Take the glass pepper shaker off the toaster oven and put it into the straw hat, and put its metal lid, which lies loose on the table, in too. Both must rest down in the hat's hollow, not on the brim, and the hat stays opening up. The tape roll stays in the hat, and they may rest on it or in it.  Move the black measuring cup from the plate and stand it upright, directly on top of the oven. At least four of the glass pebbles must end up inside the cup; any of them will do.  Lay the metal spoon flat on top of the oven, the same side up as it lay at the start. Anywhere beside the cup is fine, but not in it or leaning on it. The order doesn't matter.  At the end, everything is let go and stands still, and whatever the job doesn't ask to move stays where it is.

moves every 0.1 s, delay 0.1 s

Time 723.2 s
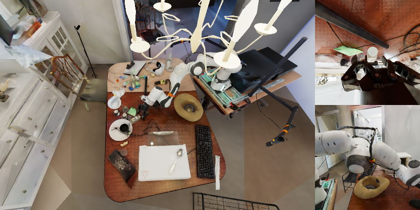C557 R455788402443570457560499420058e582699473

R493491502
R497497501
hold
R501502501
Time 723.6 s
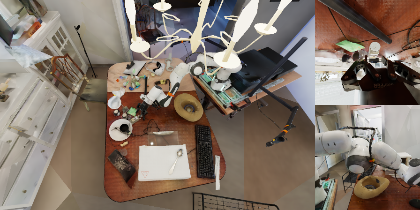C557 R452785402441568457560501420058e582699473

R501501501
hold
hold
hold
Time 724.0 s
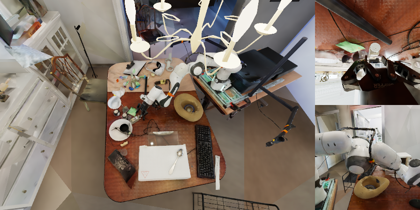C557 R452785402441568457559500420058e582700473

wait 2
R499506498
R498512496
R497513496
R495515495
R494514495
R493513495
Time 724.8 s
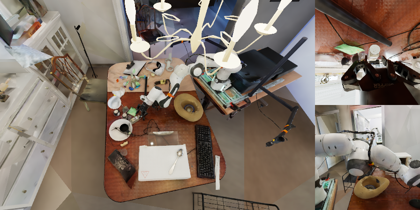C557 R452788401442569456559498419058e583703472

R493512496
R493511496
R494511497
R494510497
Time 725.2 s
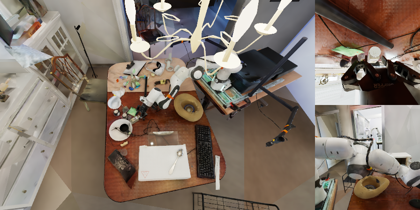C557 R451791400442569456559499419058e585709469

R495508498
R496505498
R498503499e507510487
R498501499e504505491
